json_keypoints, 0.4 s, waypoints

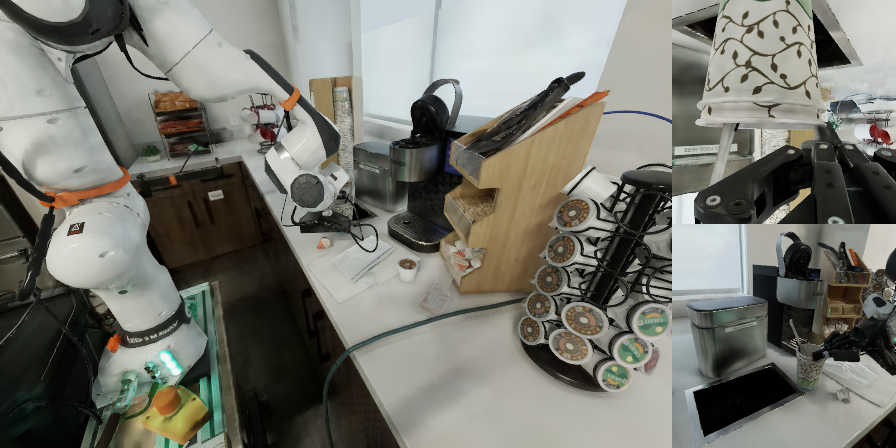R 499 209 134, 44 80 -42, -87 49 2, 1. Camera 203 -551 483, 34 81 -49, 90 -43 -8
{"arm": {"points": [446.4, 113.7, 184.9, 508.0, 204.1, 134.3, 489.4, 214.4, 134.7]}}

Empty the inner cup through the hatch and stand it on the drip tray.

{"arm": {"points": [445.6, 113.2, 207.1, 506.5, 203.7, 156.0, 489.0, 213.5, 156.4]}}
